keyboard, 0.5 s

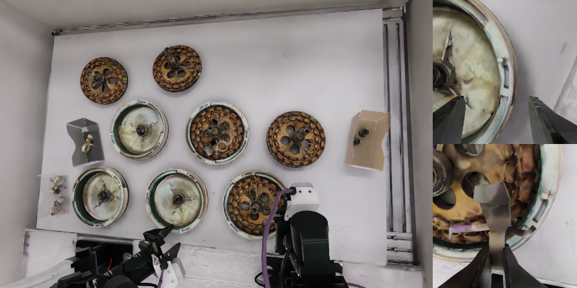R 43 606 -149, -23 91 35, 97 23 4, 10. L -229 595 -191, 61 71 35, 33 18 -93, 46. Camera 698, -19 98 9, 98 19 0

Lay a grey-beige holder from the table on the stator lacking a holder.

R> f15 w1 x10
